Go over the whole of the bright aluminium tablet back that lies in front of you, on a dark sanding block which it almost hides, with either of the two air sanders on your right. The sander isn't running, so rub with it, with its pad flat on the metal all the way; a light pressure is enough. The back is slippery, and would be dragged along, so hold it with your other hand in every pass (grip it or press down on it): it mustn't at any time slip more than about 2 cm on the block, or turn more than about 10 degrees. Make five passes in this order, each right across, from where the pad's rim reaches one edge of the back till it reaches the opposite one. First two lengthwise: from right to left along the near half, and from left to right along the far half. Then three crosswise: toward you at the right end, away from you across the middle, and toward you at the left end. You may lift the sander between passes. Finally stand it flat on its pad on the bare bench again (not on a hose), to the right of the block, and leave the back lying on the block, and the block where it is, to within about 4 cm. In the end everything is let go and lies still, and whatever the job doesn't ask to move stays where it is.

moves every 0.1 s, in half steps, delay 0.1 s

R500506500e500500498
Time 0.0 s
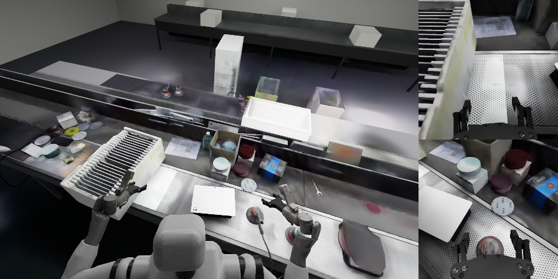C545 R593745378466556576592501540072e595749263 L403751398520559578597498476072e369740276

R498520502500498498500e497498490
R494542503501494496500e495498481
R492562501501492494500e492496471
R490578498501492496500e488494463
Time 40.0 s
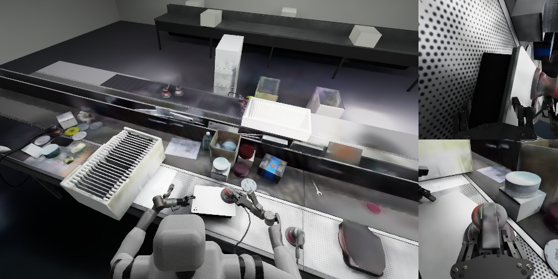C545 R551783400431525568570498572039e600747278 L481805398572558537553419525073e403766301

L481552479492500511500
L481552479492500511500
L481552479492500511500
L481552479492500511500
L481552479492500511500
R500496500 L483538484492500511500
R500494500 L486526488492500511500
R500486500 L491508497492502511500
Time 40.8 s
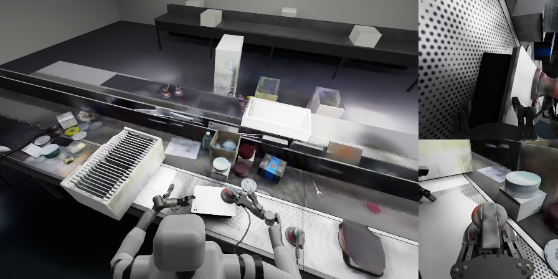C545 R551783400431525568570498572039e600746278 L481805398572559537553420526073e403766302

R498478500 L497488507493500509500
R498470502 L490476485497498507500
R499464504504500499490 L486466464
R493464507 L487474425500486500500
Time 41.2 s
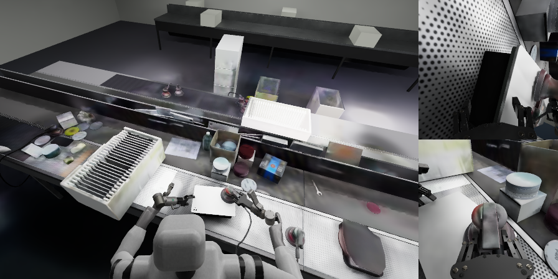C545 R551780400431526568570498572039e601745277 L479801395568564535558423529073e402766298

R487464510 L489482399500472500500
R485480510 L531494384500466498500
R486494512 L566498391500462498500
R489504510 L612498424497472494500
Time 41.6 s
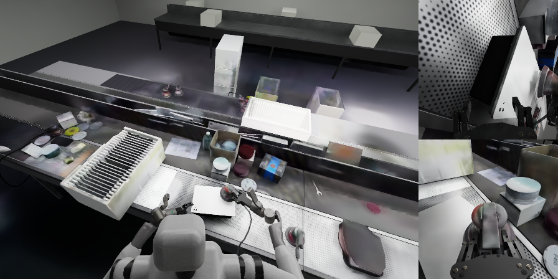C545 R549777401431526568570498572039e601745277 L480799380557565550551424540073e401769282

R493506507 L633500460497484494500e604534478
R497502507 L625500485499490496500
R497498505 L610506490497490496500
R499498504 L578514496498494498500
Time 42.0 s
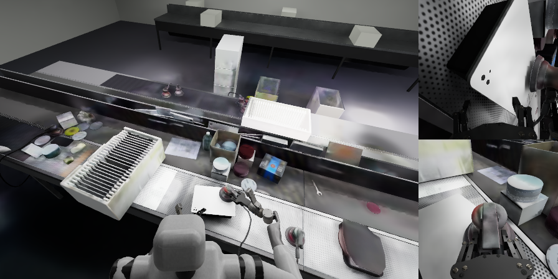C545 R548780401431526568570498572039e600746278 L502799373551564558544423547073e418774275

R499498504 L559522499
R497498505 L529526504
R497496505 L515524504e490500516
R497496505 L502522500e480498513
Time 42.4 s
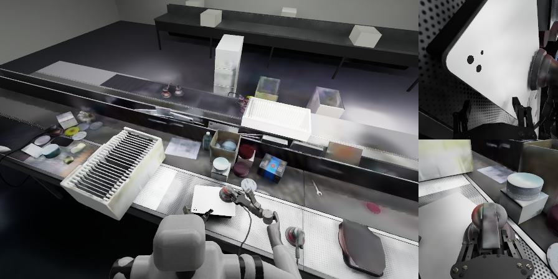C545 R548782401431526568570498572039e600747279 L513804373550564558542423549073e425776277

R499496504 L495520497
R497496505 L491524493
R497496505 L489530492
R497496505 L486536488
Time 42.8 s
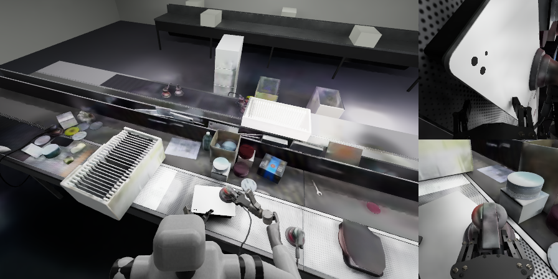C545 R548783402431526568570498572039e599747279 L513805374552562559541422547073e423775278

R498498502 L482542487495498505500
R498498502 L480546485495498505500
R498500502 L479550483493498505500e477496495
L479550481491498507500e480498499
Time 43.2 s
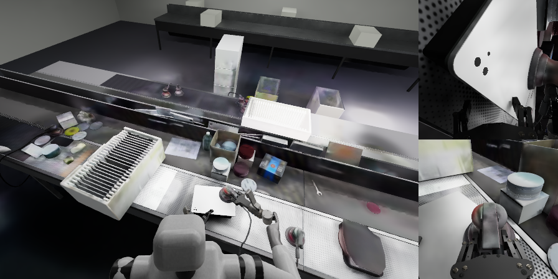C545 R548783402431525568570498572039e599748279 L513805374553559561539419545073e422775277

L479548483491500509500
L479548483489500510500
L479548483489500510500
L479548483489498510500
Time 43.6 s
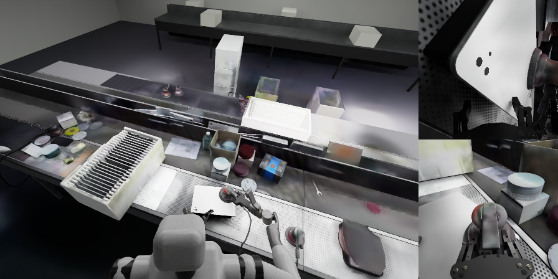C545 R548783402431525568569497572039e599748279 L513805374554559561538419544073e420775278

L479548483489498510500
L479548483489498510500
L479548483489500510500
R499500496 L479548483489500510500
R498496488 L479548483489498510500
R497496482 L479548483489498510500
R495498481 L479548483489498510500
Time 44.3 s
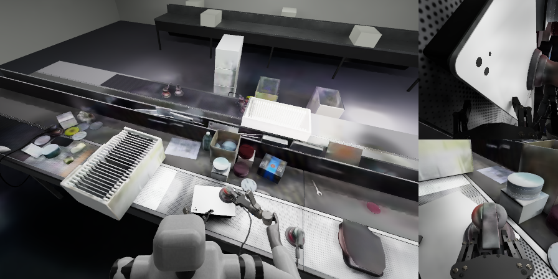C545 R548783401431525568570497571039e599747278 L513805374554559561538419544073e420775278

R495498482 L479548483489498510500
R495498481 L479548483489498510500
R497498480 L479548483489498510500
R497498480 L479548483489498510500
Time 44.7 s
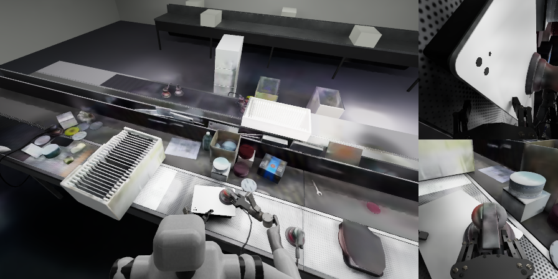C545 R548783397431525568570497571039e600746275 L513805374553559561538419544073e420775278

R495500481 L479548483489498510500
R495500481 L479548483489498510500
R495500479 L479548483489498510500
R495500479 L479548483489498510500
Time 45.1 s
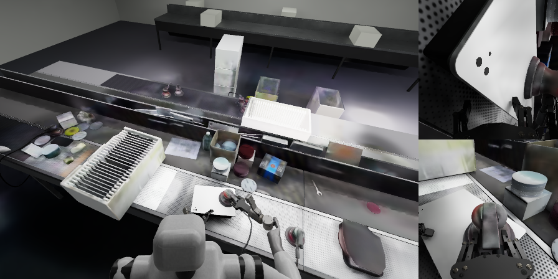C545 R547783393431525568570497571039e600745271 L513805374553559561538419544073e420775278

R495502481 L479548483489498510500
R495502481 L479548483489498510500
R497502478 L479548483489500510500
R497502478 L479548483489500510500
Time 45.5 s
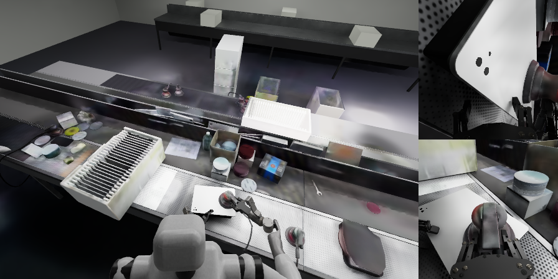C545 R547783391431525568570497571039e600744269 L513805374553559561538419544073e420775278

R495502479 L479548483489498510500
R495500479 L479548483489498510500
R494500477 L479548483489498510500
R495500479 L479548483489498510500
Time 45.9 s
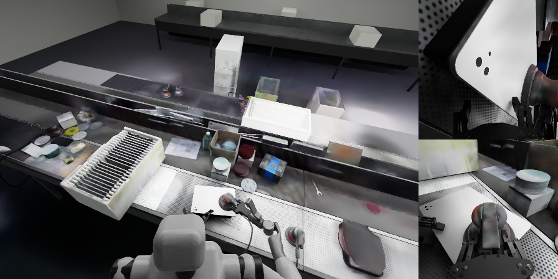C545 R547783387431525568570497571039e601742266 L513805374553559561538419544073e420775278

R495500479 L479548483489498510500
R495500481 L479548483489498510500
R496502486 L479548483489498510500
R496502486 L479548483489498510500
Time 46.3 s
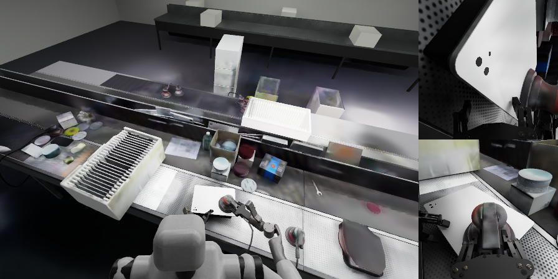C545 R547783384431525568570497571039e601741263 L513805374553559561538419544073e420775278

R496502484 L479548483489498510500
R496502484 L479548483489498510500
R496502486 L479548483489498510500
R496502486 L479548483489498510500
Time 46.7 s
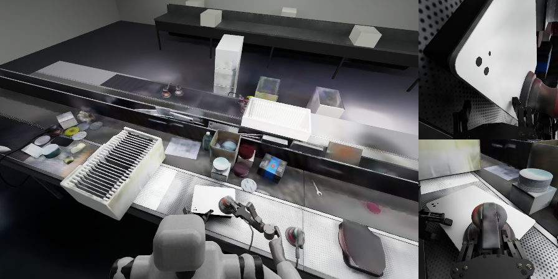C545 R546783382431525568570497571039e601740261 L513805374553559561538419544073e420775278

R496504486 L479548483489498510500
R494504487 L479548483489498510500
R494504487 L479548483489498510500
R494504487 L479548483489498510500
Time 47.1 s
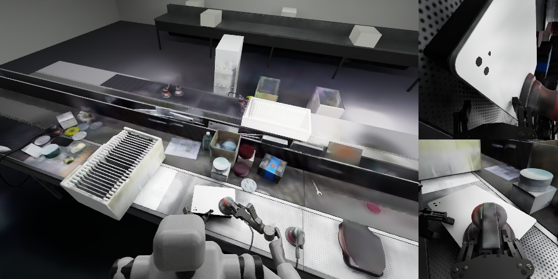C545 R546783380431525569570497571039e600740260 L513805374553559561539419544073e420775278

R496504484 L479548483489498510500
R496504484 L479548483489498510500
R496504488 L479548483489498510500
R494504489 L479548483489498510500
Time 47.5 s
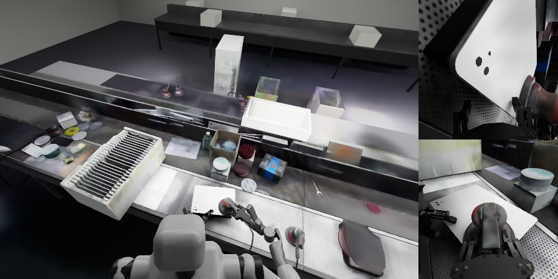C545 R546783379431525569570497571039e600739258 L513805374553559561539419544073e420775278

R494504487 L479548483489498510500
R496504486 L479548483489498510500
R496504486 L479548483489498510500
R496504488 L479548483489498510500
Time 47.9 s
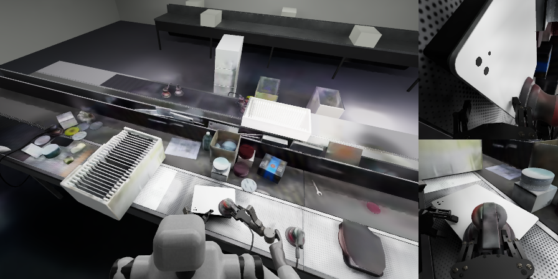C545 R546783377431525569570497571039e600739257 L513805374553559561539419544073e420775278

R495504491 L479548483489498510500
R495504493 L479548483489498510500
R495506495 L479548483489498510500
R495506495 L479548483489498510500
R500500500500500500490 L479548483489500510500
L479548483489498510500
L479548483489498510500
L479548483489498510500
L479548483489498510500
L479548483489498510500
L479548483489498510500
L479548483489498510500
L479548483489498510500
L479548483489498510500
L479548483489498510500
L479548483489500510500
R500494500 L484536486489500510500
R500488500 L487524492489498510500
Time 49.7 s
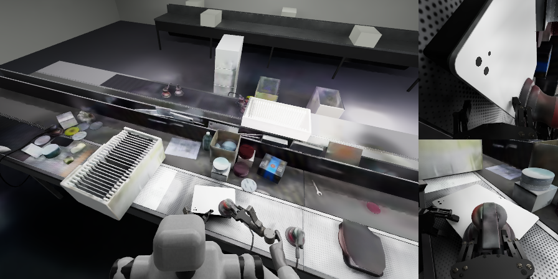C545 R546783377432525569570497571039e600738257 L513805374553559561539419544073e421775278

R498472500 L494506499489498508500
R496458503502500500490 L499490506493498507500
R479454507 L478480501
R463462510 L457472494
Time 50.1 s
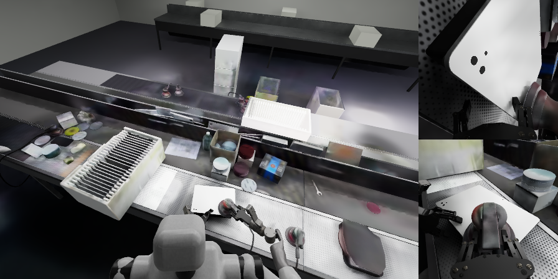C545 R545779376431526568570497572039e601737256 L512804374550564558542423549073e422775280

R447472508504498499490 L431482498
R437480510 L416494505500496498500
R433484510 L422506508
R433486510 L440516505
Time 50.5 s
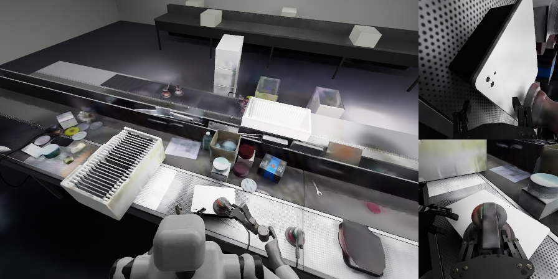C545 R535777377432527568569496572039e600738257 L498801375550564559541423549073e414773277

R441490511 L468522501
R447494510 L486524500
R467502509 L495524495
R483508507 L493522493
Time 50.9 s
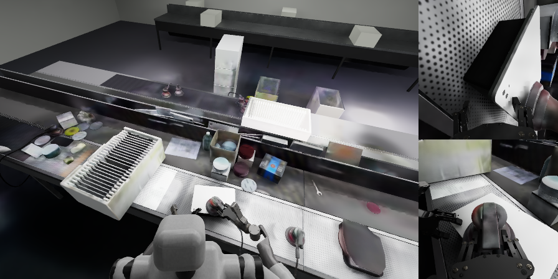C545 R524779378431527567569496572039e599743260 L493804375550563560540423549073e409772275

R497510509 L490528489
R499506508 L488534488
R499500508 L486540486495498505500
R499498506 L483546482493498505500
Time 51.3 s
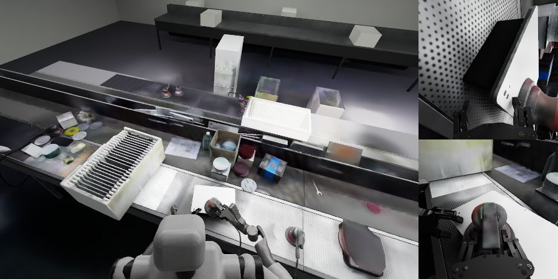C545 R523782378431527567569496572039e597745261 L493805376551561561539420547073e408772273

R501500504 L481550481493498505500
R501502504 L481554479491498507500
R501500504 L481554479489500510500
L481552479489500510500
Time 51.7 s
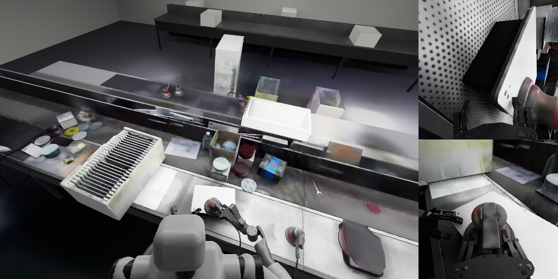C545 R522783379431526568569496572039e597745261 L493805376552558563537419545073e408771272

L481552479487500510500
L481552479487500510500
L481552479487498510500
L481552479487498510500
L481552479487500510500
L481552479487500510500
R501500508 L481552479487500510500
R502496516 L481552479487498510500
